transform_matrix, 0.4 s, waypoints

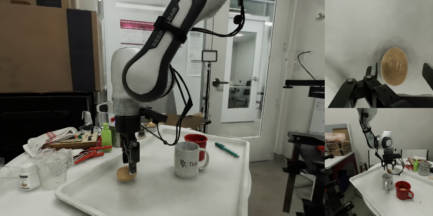R 649 88 50, -1 0 -100, -77 63 1, 70. Camera 349 492 326, 42 -89 -18, -90 -43 1
matrix: -0.632 -0.775 -0.015 0.649 -0.775 0.632 -0.002 0.088 0.011 0.010 -1.000 0.050; gripper: 0.070

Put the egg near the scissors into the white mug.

matrix: -0.628 -0.778 -0.003 0.656 -0.778 0.628 0.001 0.089 0.001 0.003 -1.000 0.043; gripper: 0.069
